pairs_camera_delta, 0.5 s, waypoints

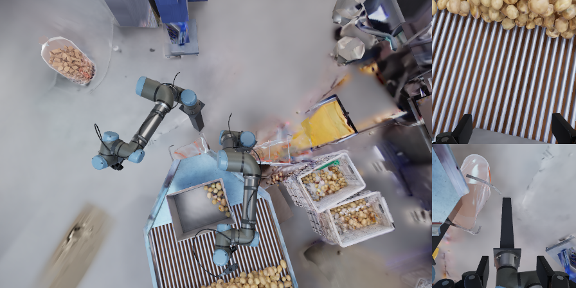R -504 30 1361, 25 -20 95, -82 -57 10, 57. L 67 671 1319, 15 41 90, -88 47 -7, 88. Camera 1761, 0 -16 -99

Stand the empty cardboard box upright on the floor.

R: position x=+0 y=+0 z=+0 rotation rx=+0.0 ry=+0.0 rz=+0.0 grip=+1 | L: position x=-225 y=-96 z=+26 rotation rx=-2.4 ry=+1.5 rz=+6.2
